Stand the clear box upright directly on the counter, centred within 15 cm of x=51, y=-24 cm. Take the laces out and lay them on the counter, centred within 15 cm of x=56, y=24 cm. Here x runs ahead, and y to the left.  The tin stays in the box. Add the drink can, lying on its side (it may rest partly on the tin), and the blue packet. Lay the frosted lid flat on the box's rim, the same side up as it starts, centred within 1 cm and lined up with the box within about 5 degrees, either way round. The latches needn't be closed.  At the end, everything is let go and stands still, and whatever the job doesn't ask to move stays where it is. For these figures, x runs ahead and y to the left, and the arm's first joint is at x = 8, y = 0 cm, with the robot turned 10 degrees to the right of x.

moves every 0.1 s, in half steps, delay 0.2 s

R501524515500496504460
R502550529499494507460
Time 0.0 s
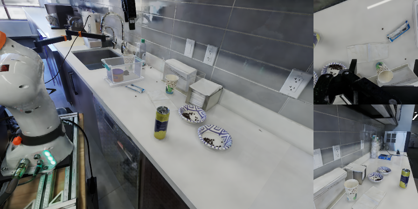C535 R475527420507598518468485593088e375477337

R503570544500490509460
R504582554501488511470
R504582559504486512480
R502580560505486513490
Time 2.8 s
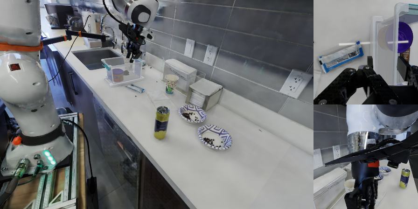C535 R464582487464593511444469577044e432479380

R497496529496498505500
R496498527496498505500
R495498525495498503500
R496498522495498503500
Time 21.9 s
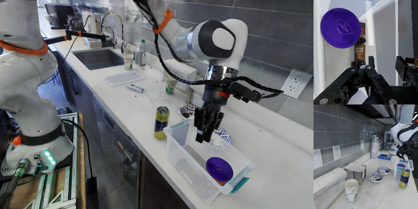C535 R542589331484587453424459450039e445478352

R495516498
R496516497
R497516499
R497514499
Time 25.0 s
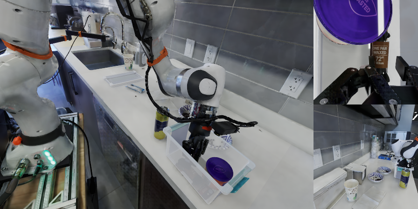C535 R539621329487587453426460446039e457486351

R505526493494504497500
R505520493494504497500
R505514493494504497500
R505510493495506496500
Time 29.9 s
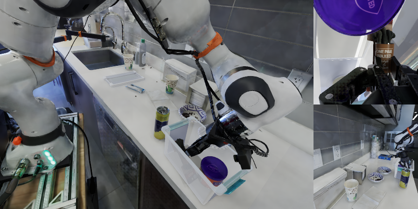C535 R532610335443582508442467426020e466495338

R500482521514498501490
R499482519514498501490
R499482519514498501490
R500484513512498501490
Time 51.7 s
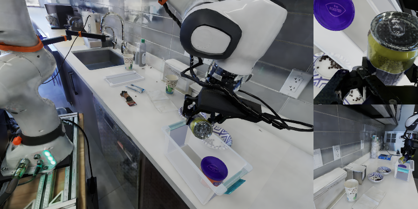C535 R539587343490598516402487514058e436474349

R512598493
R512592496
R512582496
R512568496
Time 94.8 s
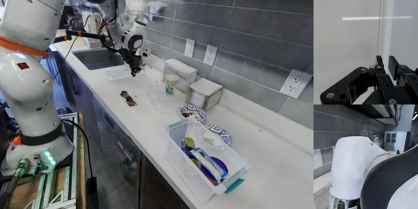C535 R468614504485597519441476577016e439491396

R498504505
R500504504
R500506504
R502506504
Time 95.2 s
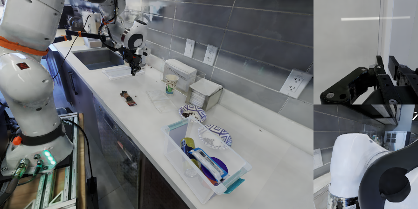C535 R467613504485597520442475578016e439491396

R502506504
R502504504
R502504504
hold
hold
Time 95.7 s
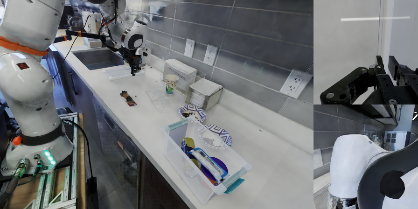C535 R467614505484597520442475578016e440491396

hold
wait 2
R515498472502494499490
R528494447502488499490
R539494425502486499490
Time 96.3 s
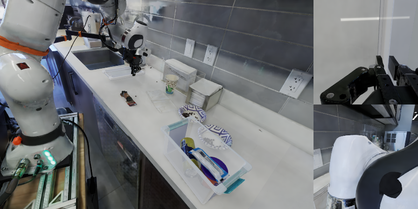C535 R468614505484597520442475577016e441492396

R545490406500484500490
R543484398499482498490
R536480397499482498490
R532476397499480498490
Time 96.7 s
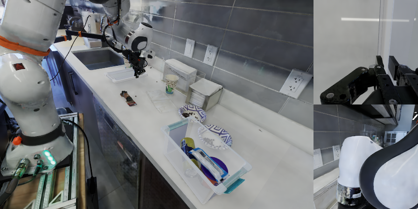C535 R476615496482596520436473573016e443490392

R529474396499480498490
R528474399497480499490
R528470399499478498490
R529466401499476498490
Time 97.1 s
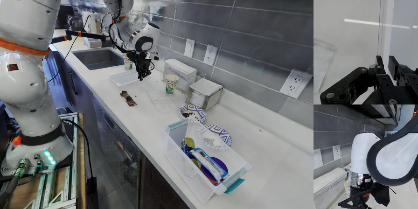C535 R483613483480596518430473566016e444487386

R528466404499474498490
R528460404498472496490
R529456405499470498490
R527456409499472498490
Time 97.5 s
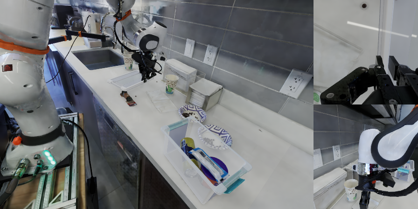C535 R490609471478596515422473557016e443483380

R528454408499470498490
R530452407498468496490
R531454409498468496490
R532452406498468496490
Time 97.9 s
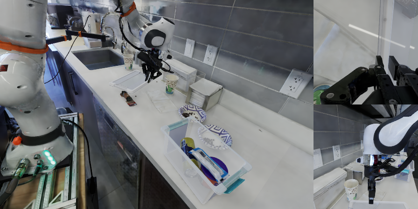C535 R496603460476596512414473544016e441481375

R535452404497468495490
R538454405495468496490
R543454405495466496490
R543456405495466496490
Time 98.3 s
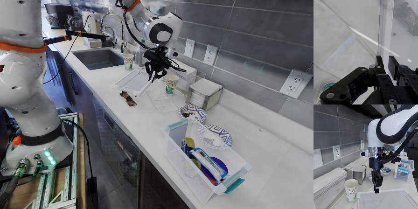C535 R501597448474596509409472530016e439478371

R544458409495468496490
R546462408495470496490
R547464405495470496490
R546468408495472496490
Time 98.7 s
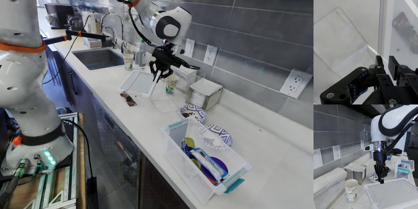C535 R507591437473596505405473515016e438477367

R547474405495472496490
R549478404495474496490
R546482408495474496490
R547486405495476496490
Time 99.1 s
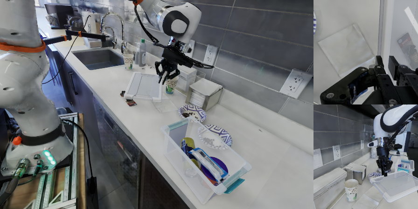C535 R514588425473596501404473501016e438477365

R549488404495476496490
R547490405496478497490
R549492404496478497490
R552494405496478497490
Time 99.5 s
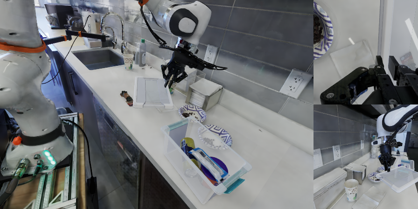C535 R521587412474597499404474490016e439477363

R551496408495478498490
R553498408495478498490
R553500408495478498490
R554500410495478498490
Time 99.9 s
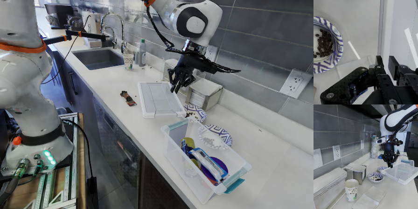C535 R528586399475597496405474480016e441477360

R555500407495478498490
R555500407495478498490
R554500410495478498490
R556500409496478500490
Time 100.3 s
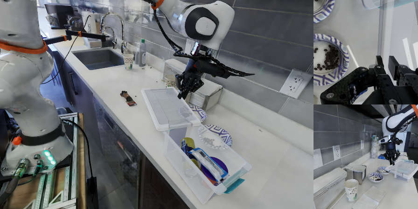C535 R535586387476597493408475470016e444478359

R556500409496478500490
R556500409496478500490
R557500407495480498490
R556500409495480498490
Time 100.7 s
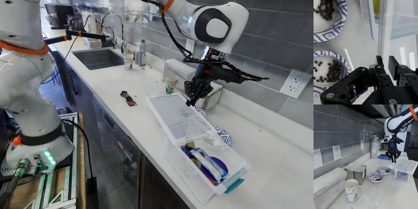C535 R542586374477597491411475461016e447480356

R553500416495480498490
R541500436496484500490
R535506446496490500490
R529510453496492500490
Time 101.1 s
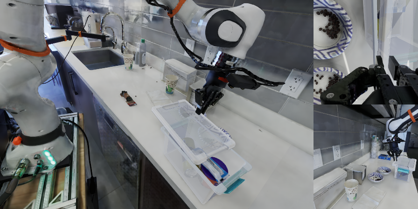C535 R549587363478597489415476453016e451482354

R529512456495494498490
R525510457495494498490
R525508462495496498490
R522506465495496498490
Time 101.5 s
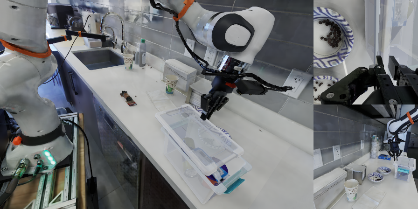C535 R552588358478597489416475451016e454483353

R522506468495496498490
R521506471495496498490
R520506469494496497490
R519506472494496497490
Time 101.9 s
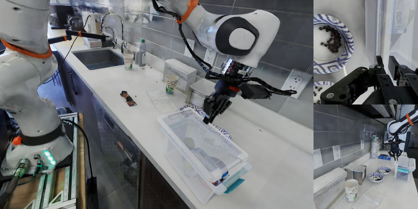C535 R553589355478597489417475450016e455485352

R516502475494498497490
R515500481495498496490
R514500484495498496490
R512500485495498496490
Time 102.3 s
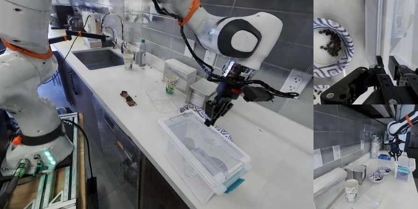C535 R554590353478597488417475450016e456485352

R512500485495498496490
R511500487
R510502493
R506502499
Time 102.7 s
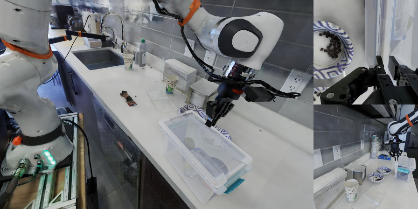C535 R555590352478597487417475450016e456485352

hold
hold
hold
hold
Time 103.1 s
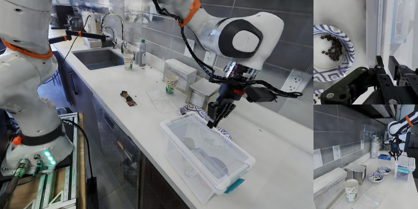C535 R556590351479597486417475449016e457486352

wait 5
R501504497
R502510495
R502514495
R503518496
R501520497
